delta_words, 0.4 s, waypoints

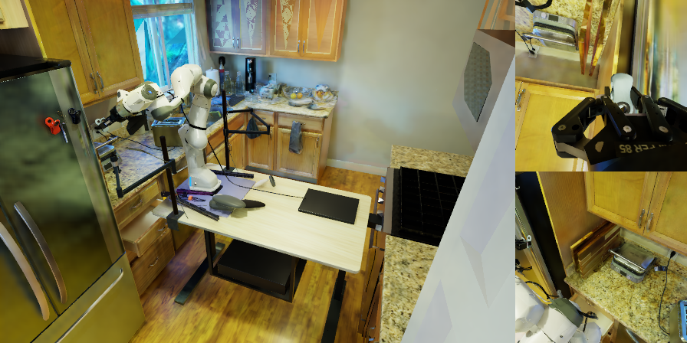R -727 541 1370, -81 52 27, -24 13 -96, 32. Camera 1090, 0 50 86, 100 0 0

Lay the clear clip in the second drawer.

R left 36 down 154 away 86 tipnear 4 cw 4 tipright 23 close 32
